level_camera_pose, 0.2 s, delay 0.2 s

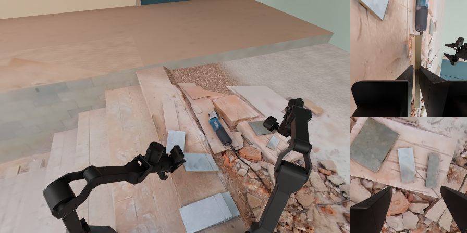R 521 716 526, 25 94 24, 66 1 -75, 69. L 26 729 400, 80 48 37, 46 -88 15, 4. Camera 828, -1 73 69, 100 1 0
R630679381525594524566501425069 L507682350580548537546412515004

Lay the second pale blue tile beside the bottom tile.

R630679381525594524566501425070 L505688350579548537546412515000
